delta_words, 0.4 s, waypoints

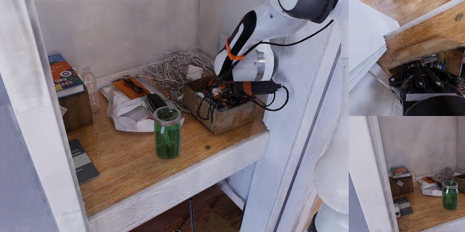R 235 672 962, -3 98 21, -98 0 -19, 7. Camera 756, 0 60 80, 100 0 0

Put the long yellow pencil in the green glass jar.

R up 3 near 1 tipaway 0 close 7
